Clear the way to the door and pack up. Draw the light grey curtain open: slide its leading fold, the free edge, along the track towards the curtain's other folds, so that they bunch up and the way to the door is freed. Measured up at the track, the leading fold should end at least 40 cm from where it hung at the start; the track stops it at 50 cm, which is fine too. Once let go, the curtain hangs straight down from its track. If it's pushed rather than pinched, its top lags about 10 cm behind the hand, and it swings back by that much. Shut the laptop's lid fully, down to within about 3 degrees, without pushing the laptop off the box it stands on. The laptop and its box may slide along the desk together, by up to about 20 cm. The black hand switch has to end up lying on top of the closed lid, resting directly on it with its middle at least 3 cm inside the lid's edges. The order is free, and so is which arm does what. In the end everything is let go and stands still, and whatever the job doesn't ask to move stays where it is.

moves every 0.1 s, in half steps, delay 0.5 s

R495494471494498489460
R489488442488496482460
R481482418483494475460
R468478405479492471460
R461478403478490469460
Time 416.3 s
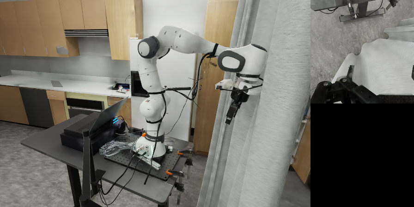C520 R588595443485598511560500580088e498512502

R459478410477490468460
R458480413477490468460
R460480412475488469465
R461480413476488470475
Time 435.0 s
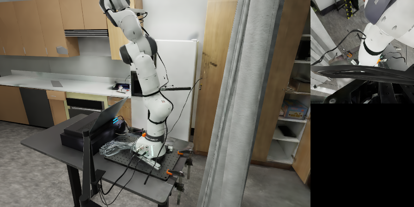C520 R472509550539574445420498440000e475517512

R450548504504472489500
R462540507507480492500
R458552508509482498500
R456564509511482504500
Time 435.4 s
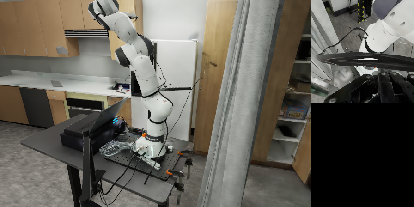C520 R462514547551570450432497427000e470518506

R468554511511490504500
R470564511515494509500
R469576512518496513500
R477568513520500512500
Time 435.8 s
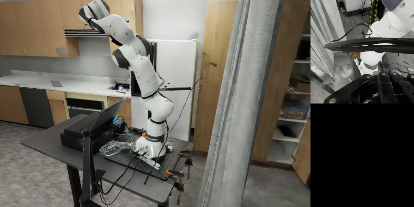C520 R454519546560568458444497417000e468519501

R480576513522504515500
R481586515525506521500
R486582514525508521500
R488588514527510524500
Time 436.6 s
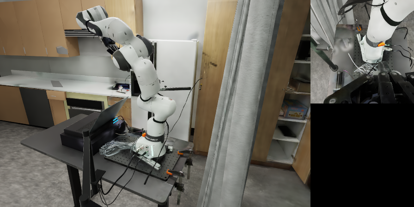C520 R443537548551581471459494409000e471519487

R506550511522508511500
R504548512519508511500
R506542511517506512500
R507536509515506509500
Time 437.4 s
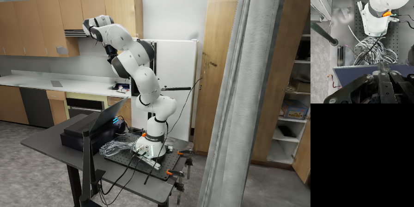C520 R438555551531593481457496410000e472524469

R507522509514504504500
R510516510511504501500
R512510508510506500500
R510506510510506500500
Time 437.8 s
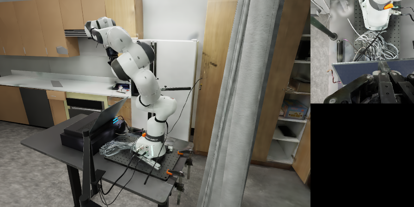C520 R438558551526595483457496410000e473526465

R510506510508506501500
R507504509507506499500
R508504507507504499500
R505504503506504498500
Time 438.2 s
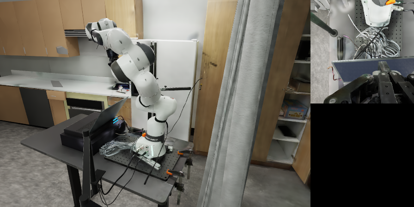C520 R438561551523596485457497410000e473527463

hold
hold
hold
hold
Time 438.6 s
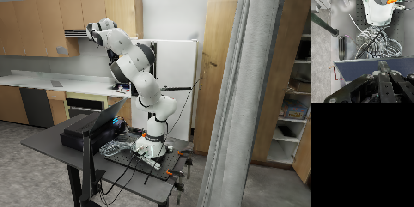C520 R438561552523596487456498410000e473528462

hold
hold
hold
hold
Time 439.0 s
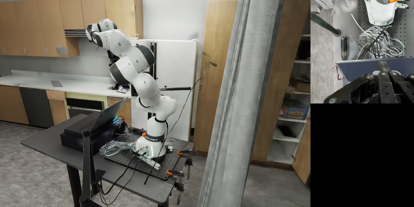C520 R439562552523597489455500410000e472529460

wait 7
R497496500
R497496500
R497496500
R502526496501496502500
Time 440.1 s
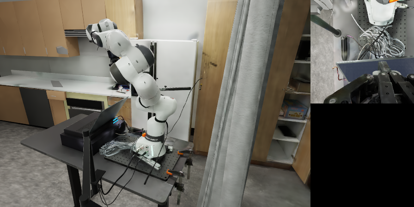C520 R439562552523597489455500411000e472529460

R508556491501496504500
R513586487502494506500
R512582483502494506500
R515590478503492507500
R517594476506490508500
R521604475507488509500
R521586478507490509500
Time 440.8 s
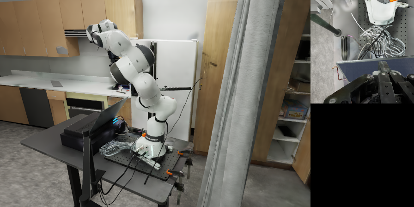C520 R439564553523597488455500411000e473529460

R522590480507490509500
R521594481509490511500
R521604481507490512500
R519612482506490511500
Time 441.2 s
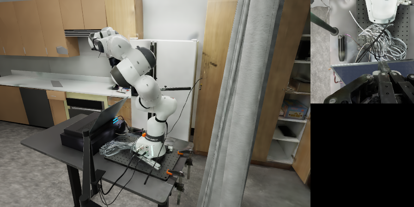C520 R440575552521597488456499410000e474532455

R516616485507490509500
R512600490508492507500
R506598495508492507500e510538461
R497598500508494507500e508530471
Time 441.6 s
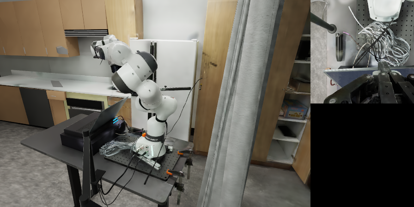C520 R442587550519598490458499409000e476536449

R482584507506494508500
R469568512505494506500
R449538520504496505500
R432514527502496506500
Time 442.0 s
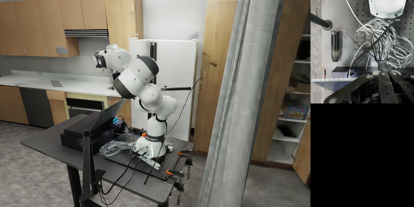C520 R442601548516598492460499408000e477540444

R415496535501498507500
R391484543500500510500
R398486538500500513500
R392486538500500513500
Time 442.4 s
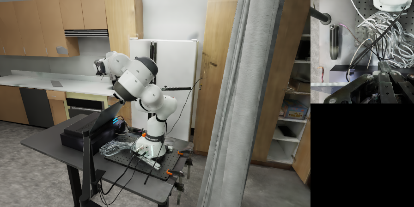C520 R439612549515599495461501408000e477541443

R391488536500500513500
R392492535499500511500
R388496536499500511500
R385500536497500512500
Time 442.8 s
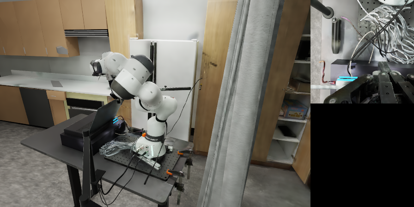C520 R433611553516599497463503407000e473539447

R388504536497500512500
R385510536496500511500
R385516536496500511500
R391520533496500511500
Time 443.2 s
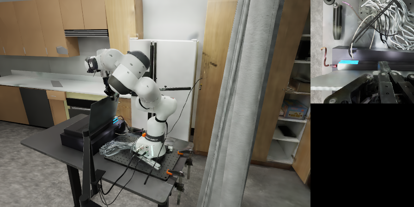C520 R421607558513599498463503407000e469536453

R394528534496500511500
R395534532497502510500
R395530532497502510500
R395534532499502511500e458500567
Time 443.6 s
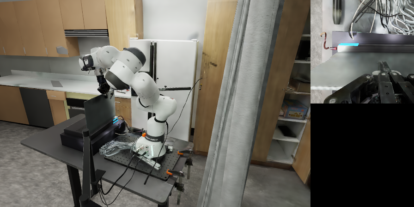C520 R408606563510599500463503407000e463533461

R395538532499500511500e458506562
R401540530500500510500
R406548529500500510500
R407554528500500510500
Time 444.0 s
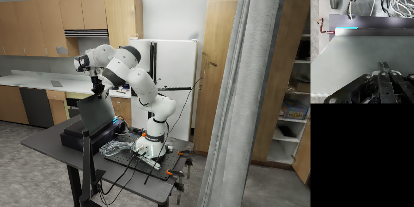C520 R395609569508600499463502407000e457531470

R412556527500500510500
R419566527502502509500
R424576527503502507500
R430582528505502506500
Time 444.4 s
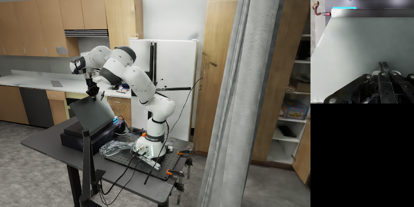C520 R383615573506600499463502407000e451532479

R437592527505502503500
R443600528505500503500
R450594524
R459596522
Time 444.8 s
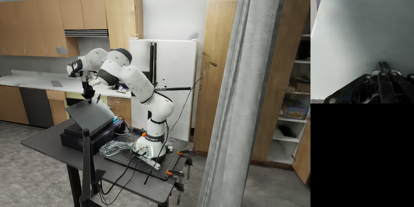C520 R372622576501600498463499407000e446535485

R467590519
R471584518
R480566516
R484558515
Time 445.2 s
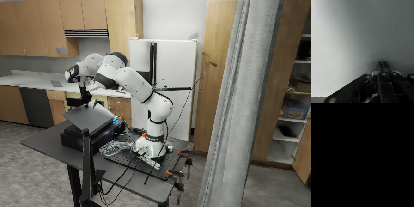C520 R364632579498600499462498408000e440540488

R487552513
R489548512
R490546510504496502500
R490544510504494502500
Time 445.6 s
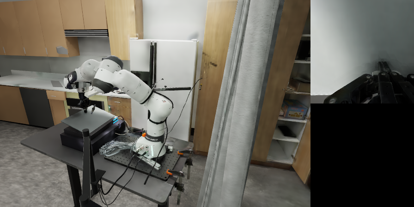C520 R360643581498600500461499408000e435546490

R492542509503494500500
R495542509501494502500
R495542509
R495538509
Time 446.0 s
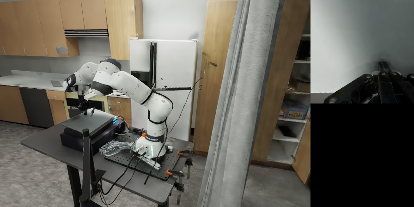C520 R358648581498600500460499408000e432549491

R496532508
R496526508502494499500
R498522507502494499500
R498522507502494499500
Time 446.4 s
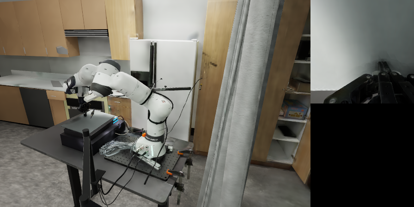C520 R357651582497600501460500408000e431551491

R499522506
R499520506
R499516506
R501516504
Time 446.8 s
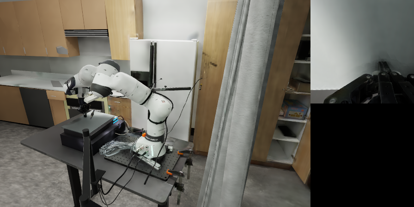C520 R357653582497600501460500408000e431552491

R502516503
R504516502
R504516502
R504516502
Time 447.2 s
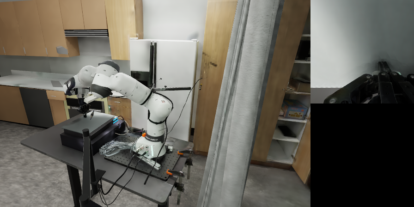C520 R357653582497600501462500408000e430552491

R520472499502500499540
R536430497502500499540
R559400494500500497540
R583380485496500495540
R607400476493500491539
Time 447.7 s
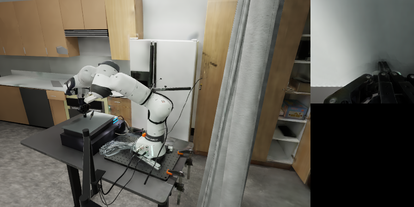C520 R356653582497600501462500407000e430553491

R621428472490500490530
R621458472488502489520
R625480474487502487511
R627492476486502486500
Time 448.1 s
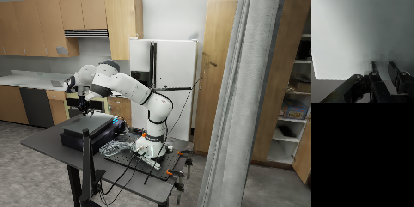C520 R358646585497600504462502408027e432551490

R628496477488502484500
R601496476488500489500
R601496476488500489500
R607496473487500487500
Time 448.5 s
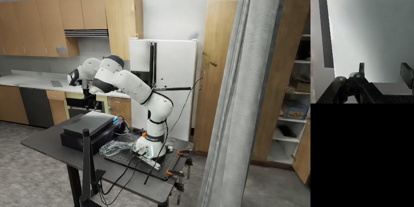C520 R370636586500600503461503408060e437544487

R619496476488502484500
R598496475488502489500
R600496474488502489500
R605496475488500489500
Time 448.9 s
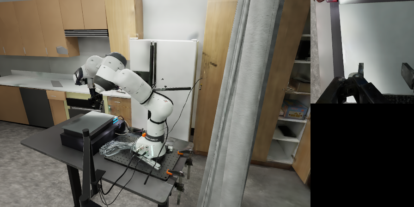C520 R384636587506600500459502409062e440541486

R618498475489500486500
R597498474488500489500
R597504474488502489500e537464501
R602508474488502489500
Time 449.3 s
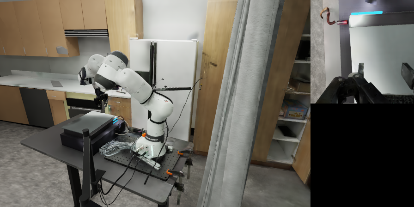C520 R395636587511599497458502409062e441539485

R611512475487502487500
R617522476488500489500
R617532476490500490500
R609536477491500492500
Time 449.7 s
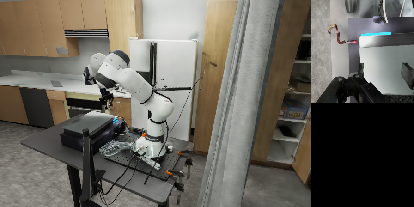C520 R407636588516599495457502410062e443538485

R606546479492500493500
R602554480492498493500
R599558483493498495500
R593568485493498495500
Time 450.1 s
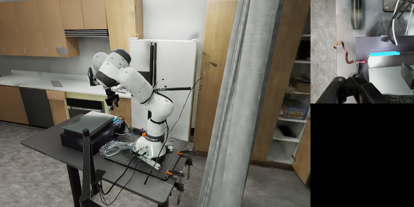C520 R420638588520598492456502410062e444536485

R587576484493498498500
R579578483494498499500
R559564481494500502500
R548556480494500502500
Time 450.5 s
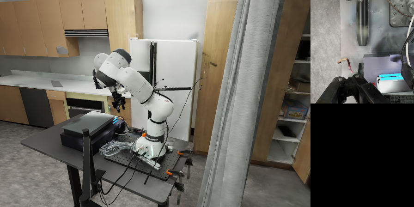C520 R433644588523597490455502411062e444536486

R539550479494500505500
R535546480494500505500e514482527
R532542479494500505500
R527536479494500505500
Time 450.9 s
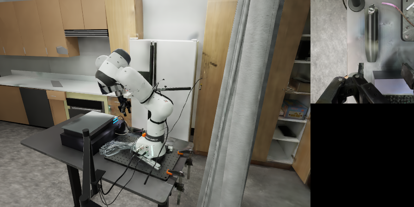C520 R444653589526596490456503410062e443536489

R521530478495500507500
R518526478497500505500
R517526476497500505500
R517526476495500504500
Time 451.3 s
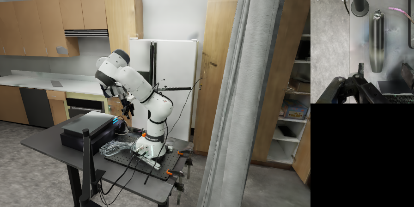C520 R450659589527596490456503410062e442537492

R518526478494500505500
R514520479494500505500
R512516480494500505500
R507512479495500504500
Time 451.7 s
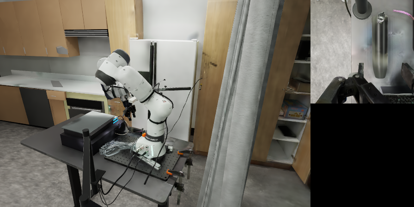C520 R453663589527596490455503411062e442537494

R505510478497500505500
R504508479497500505500
R505508478497500505500
R504508479495500504500
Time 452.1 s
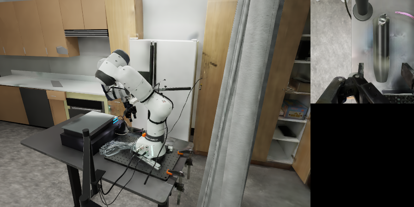C520 R454665589527596490455503410062e441537495

R502504483
R498502488
R499500496
hold
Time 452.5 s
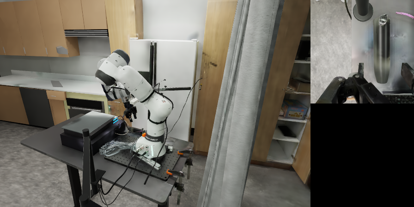C520 R455665589527596489455502411062e441537496

hold
hold
hold
R502498503
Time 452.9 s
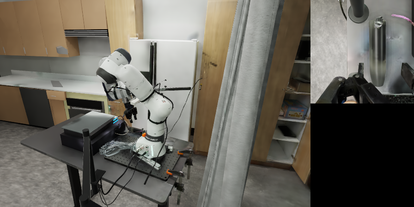C520 R455666586524596487455500411062e443535496

R504498502
R505498503
R508526501
R513552497
R518576493
R521590494
R522586498
R520580502
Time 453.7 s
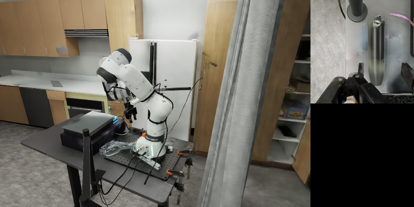C520 R455666586524596487456499410062e443535497

R515566503
R509556505
R505548506
R502544509
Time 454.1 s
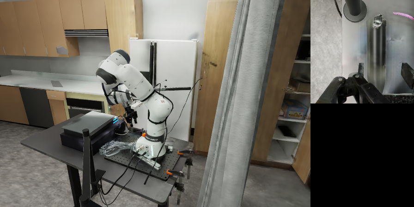C520 R456676584525596488456500410062e441538500

R499532511
R494522512
R491514515
R488510514
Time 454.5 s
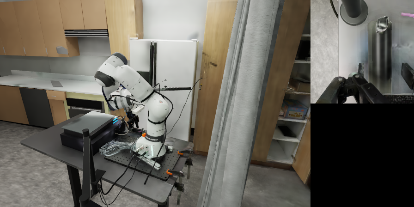C520 R459685583526596488456500410062e437542504

R487510513501500504460
R489510512501500504460
R493508511500500503460
R496506508498500501460
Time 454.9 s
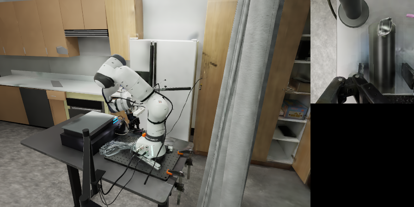C520 R461688582527596488456501410062e435544505

R499504506500500500460
R498504504500500500460
R498504501500500500460
hold
